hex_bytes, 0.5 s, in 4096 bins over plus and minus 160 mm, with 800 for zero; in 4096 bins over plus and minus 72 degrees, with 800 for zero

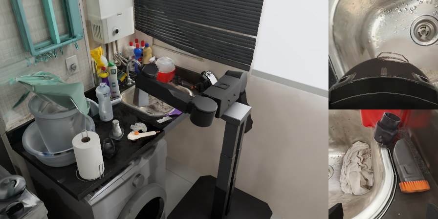R 240 1027 1812, -61 35 71, 74 -6 67, 70. L -155 992 1737, -31 92 24, 85 15 50, 74. Camera 1097, 0 56 83, 100 0 0

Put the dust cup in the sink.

6FB96EAB27DE7857B94BC859895E606FA8D49DDA92
